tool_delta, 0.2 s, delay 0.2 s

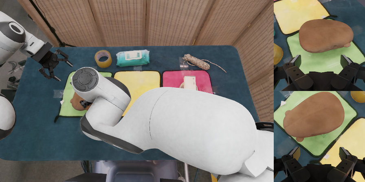R -197 675 243, -17 97 20, 74 -1 68, 85. L -371 676 376, 53 80 -28, -48 1 -87, 85. Camera 829, -1 93 37, 100 1 0

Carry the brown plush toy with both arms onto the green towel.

R494501495500499498501 L500503502499499498501
